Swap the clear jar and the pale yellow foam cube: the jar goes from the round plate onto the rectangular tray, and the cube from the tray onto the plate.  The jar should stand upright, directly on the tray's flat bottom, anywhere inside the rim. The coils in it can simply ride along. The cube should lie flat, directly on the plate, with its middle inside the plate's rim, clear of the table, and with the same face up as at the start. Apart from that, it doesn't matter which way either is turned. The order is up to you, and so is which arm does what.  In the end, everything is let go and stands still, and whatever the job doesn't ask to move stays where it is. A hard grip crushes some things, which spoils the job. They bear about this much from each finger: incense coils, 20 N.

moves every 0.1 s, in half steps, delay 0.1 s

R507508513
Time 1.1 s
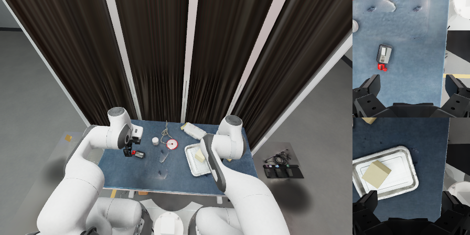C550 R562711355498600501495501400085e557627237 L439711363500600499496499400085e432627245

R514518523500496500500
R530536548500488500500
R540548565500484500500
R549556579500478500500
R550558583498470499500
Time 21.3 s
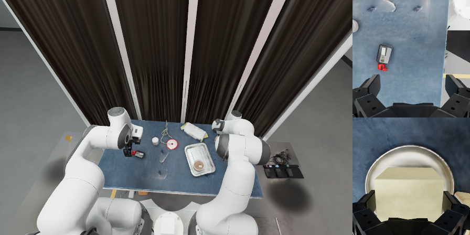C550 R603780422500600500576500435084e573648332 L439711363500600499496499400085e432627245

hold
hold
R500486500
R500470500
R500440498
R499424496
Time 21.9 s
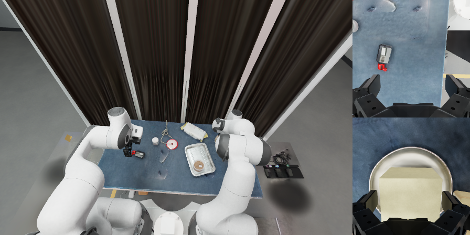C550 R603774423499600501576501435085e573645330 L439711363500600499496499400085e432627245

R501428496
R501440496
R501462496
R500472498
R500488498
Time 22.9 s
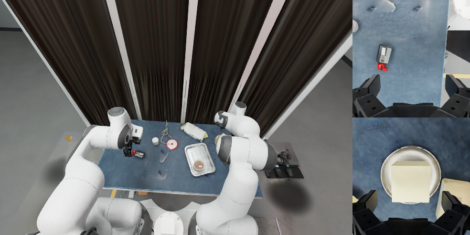C550 R603759422500600500576500435085e571638323 L439711363500600499496499400085e432627245

hold
hold
hold
hold
hold
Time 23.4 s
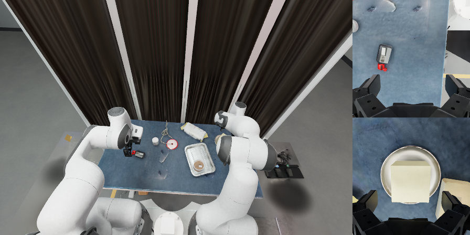C550 R603759422500600500576500435085e571638323 L439711363500600499496499400085e432627245

hold
hold
hold
hold
hold
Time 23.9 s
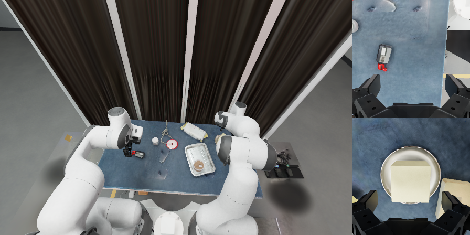C550 R603759422500600500576500435085e571638323 L439711363500600499496499400085e432627245

done
